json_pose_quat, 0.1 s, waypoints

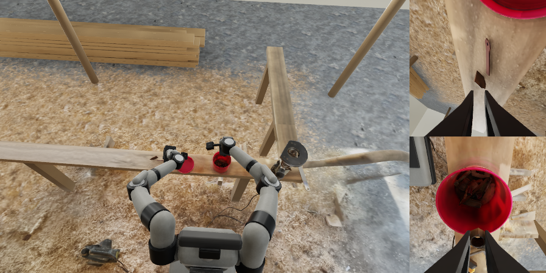R 547 -78 158, 0 0 -100, 100 3 0, 16. L 541 276 89, 28 42 -86, -95 -1 -31, 12. Camera -98 23 1357, 53 2 -85, 6 -100 2
{"right": {"position": [0.547, -0.078, 0.158], "rotation": [0.002, 0.696, 0.718, 0.002], "gripper": 0.016}, "left": {"position": [0.541, 0.276, 0.089], "rotation": [0.257, -0.710, 0.654, 0.043], "gripper": 0.012}}

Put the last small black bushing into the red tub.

{"right": {"position": [0.542, -0.072, 0.109], "rotation": [-0.002, 0.695, 0.719, 0.005], "gripper": 0.000}, "left": {"position": [0.541, 0.277, 0.089], "rotation": [0.255, -0.712, 0.652, 0.048], "gripper": 0.013}}
